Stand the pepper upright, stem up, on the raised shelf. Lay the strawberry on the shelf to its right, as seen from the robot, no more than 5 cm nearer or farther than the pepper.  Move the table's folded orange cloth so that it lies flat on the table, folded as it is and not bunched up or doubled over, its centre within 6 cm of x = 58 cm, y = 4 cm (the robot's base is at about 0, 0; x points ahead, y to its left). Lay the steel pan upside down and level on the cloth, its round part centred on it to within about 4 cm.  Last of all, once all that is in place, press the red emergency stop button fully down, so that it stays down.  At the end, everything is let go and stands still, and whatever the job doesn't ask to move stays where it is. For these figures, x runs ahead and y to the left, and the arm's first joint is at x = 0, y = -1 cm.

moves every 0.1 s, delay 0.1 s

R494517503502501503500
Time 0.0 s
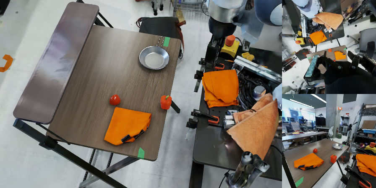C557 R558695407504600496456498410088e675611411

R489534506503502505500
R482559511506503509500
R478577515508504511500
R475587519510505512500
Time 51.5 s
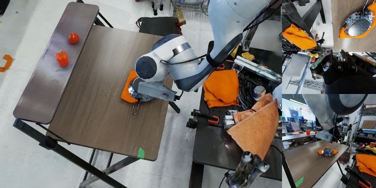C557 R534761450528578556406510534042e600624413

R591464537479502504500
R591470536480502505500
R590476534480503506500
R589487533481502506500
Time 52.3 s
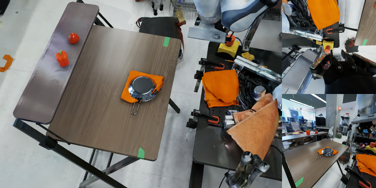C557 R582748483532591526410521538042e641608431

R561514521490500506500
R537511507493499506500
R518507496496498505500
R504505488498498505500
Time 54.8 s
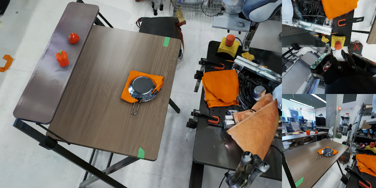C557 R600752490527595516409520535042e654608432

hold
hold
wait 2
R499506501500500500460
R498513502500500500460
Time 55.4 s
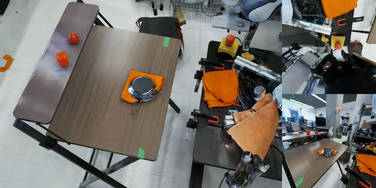C557 R600752490527595516409520535040e653608432

R498519503500500500461
R499523503500501500470
R500521503500501499480
R501517503500501499489
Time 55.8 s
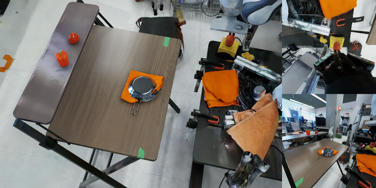C557 R599756490526595516408519535006e648608434

R501514502
R500511502
R500511501
R500511501
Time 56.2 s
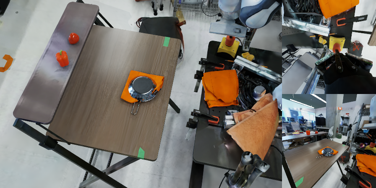C557 R599760491527595517408520535000e642608435

R501511500
R502510499
R502507499
R503507498
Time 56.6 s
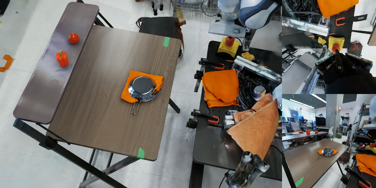C557 R599761491526595517408519535000e641608435

R503507498
R503507498
R503507498
R503507498
R503507498
R503507498
R503507498
R503507498
R503507498
R503497498499501499530
R502486498499501499530
R498472495499501500528
R494458490498501500518
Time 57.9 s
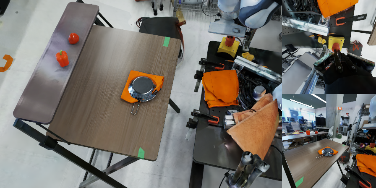C557 R599760492527595517408519535016e642608435

R489454485498501500509
R485454481
R490467483
R497480486
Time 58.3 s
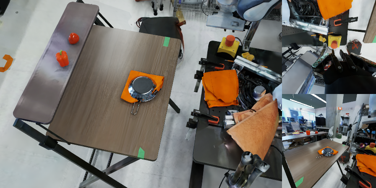C557 R595749490527595518409519536030e651607432

R502490490
R505495491
R505497492
R504497492
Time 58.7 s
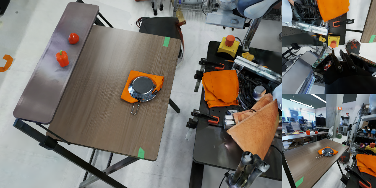C557 R594746489527595518409519536030e654607431

R503496493
R502497495
R502498497
R502499498
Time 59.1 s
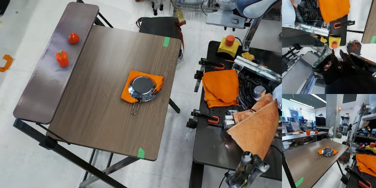C557 R594746488528595516409520536030e655607431

R502500499
hold
hold
hold
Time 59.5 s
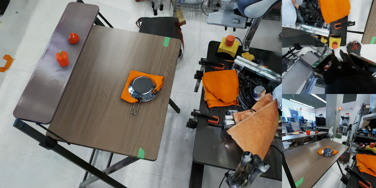C557 R594745487527595515409520536030e657607431

hold
hold
hold
hold
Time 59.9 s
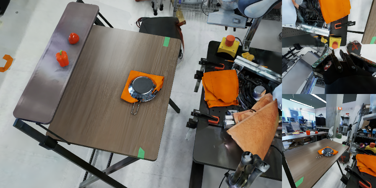C557 R595745487527595515409520536030e657607431

hold
hold
hold
hold
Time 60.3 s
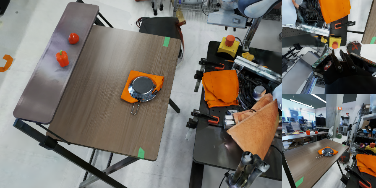C557 R595745487527595515409520536030e657607431

hold
hold
hold
hold
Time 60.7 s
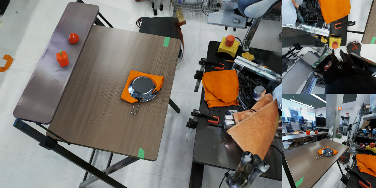C557 R595745487527595515409520536030e657607431

hold
hold
hold
hold
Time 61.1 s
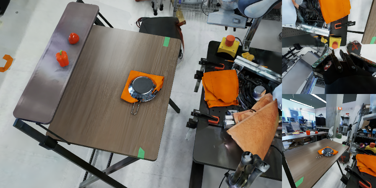C557 R595745487527595515409520536030e657607431

done
